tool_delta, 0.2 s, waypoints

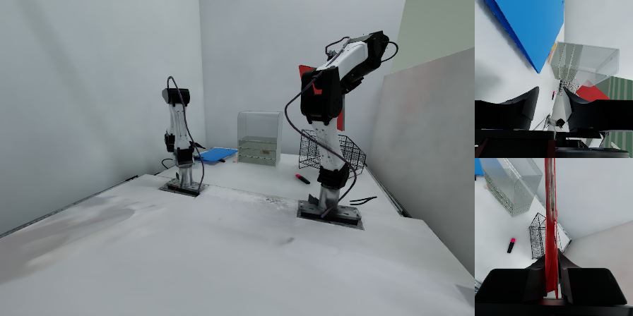R 435 -30 860, -13 32 94, 78 -56 29, 11. L -214 307 1122, 67 31 67, 22 -95 22, 50. Camera 399, 0 29 96, 100 0 0

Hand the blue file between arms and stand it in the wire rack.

R472486495503493485489 L500500500500500500501
